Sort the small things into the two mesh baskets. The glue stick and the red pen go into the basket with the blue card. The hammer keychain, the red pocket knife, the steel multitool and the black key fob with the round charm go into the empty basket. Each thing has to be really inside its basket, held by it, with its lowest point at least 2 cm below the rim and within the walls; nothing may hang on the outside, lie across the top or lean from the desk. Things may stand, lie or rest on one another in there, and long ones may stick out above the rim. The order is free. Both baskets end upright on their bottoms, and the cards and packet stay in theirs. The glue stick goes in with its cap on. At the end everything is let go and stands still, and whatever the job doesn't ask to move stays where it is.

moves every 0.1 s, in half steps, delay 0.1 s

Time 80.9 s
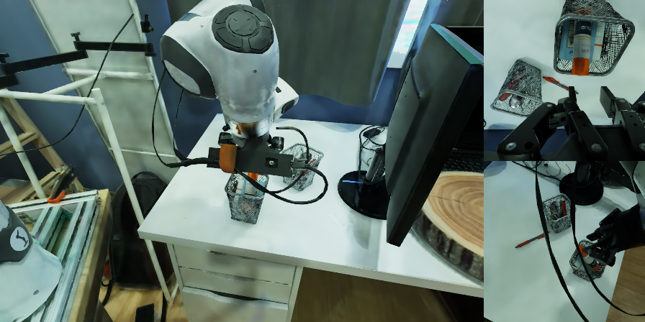C534 R506583373506587550401498514036e429442320

R505502562460480501500
R510506557466484499500
R518520577458478497500
R519524565466484499500
R521536587456474499500
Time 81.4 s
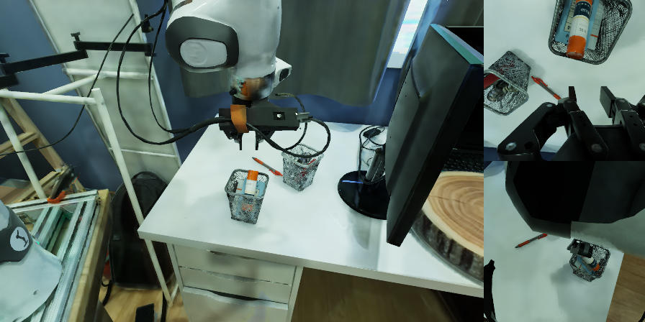C534 R505581383500596528400500498036e428443324

R524548604446466496500
R530558624435460491500
R533570642433456485500
R535580650430454479500
R541590649432454473500
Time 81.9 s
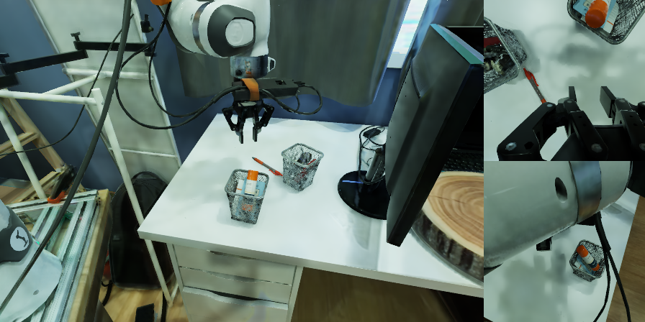C534 R505587401501600494404499470036e435452339

R547596649431452467500
R549596637439456463500
R548594627447460462500
R544584603459468465500
R541574585468476468500
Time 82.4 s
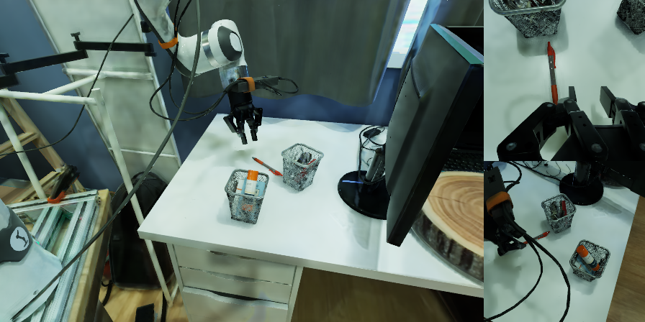C534 R508601423525588461418497442036e436474365

R537556561480486477500
R531540544489494485500
R524522530497498488500
R518508523499500490500
R509502519499500492500
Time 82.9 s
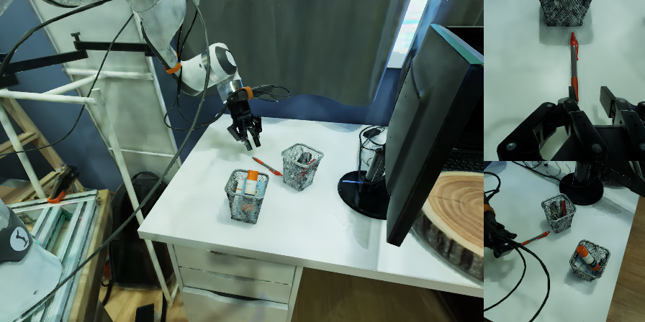C534 R513611429536581454424497435036e435490375

R504500520500500494500
R499502518
R499504518
R497506514
R497506510
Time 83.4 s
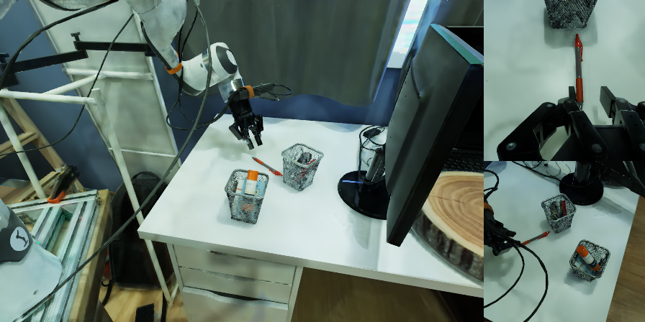C534 R514610431537580454424498435036e435491375

R498504506
hold
R504498500
R504496498
R502496498
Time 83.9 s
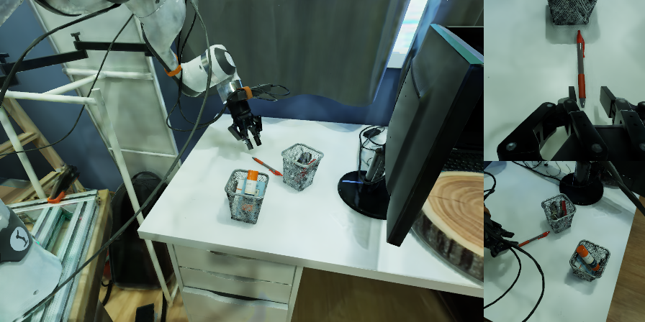C534 R513611432539580454424499435036e435493376

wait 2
R496500498
R496500498
R496500498
R496500498
R501514492
R505528486
R512546477
R518560473
R522562476
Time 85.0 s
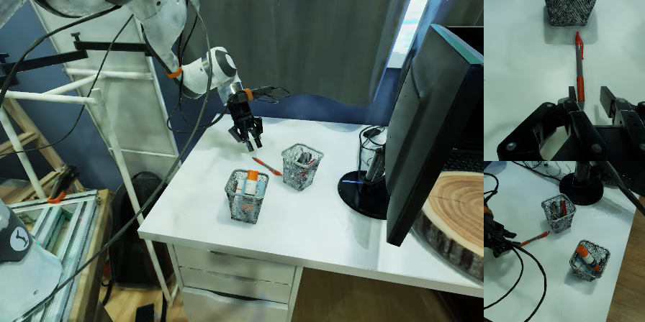C534 R514613430538579452423498436036e435494377

R523558482
R519546491
R516536497506498500500
R514524503506498500500
R512518505506498500500
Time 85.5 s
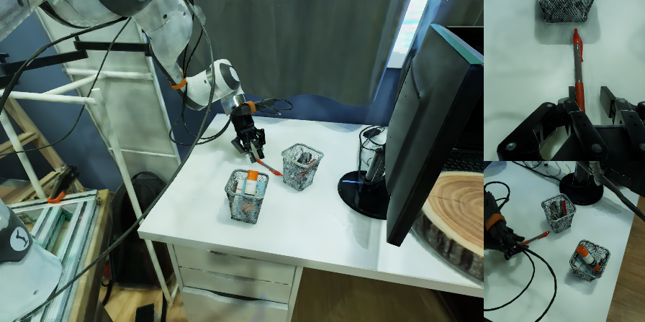C534 R516621426537579451423497437036e437498377

R513514507506498498500
R513512507506498498500
R511512509506498498464
R511512507506498500464
R511512509506496500468
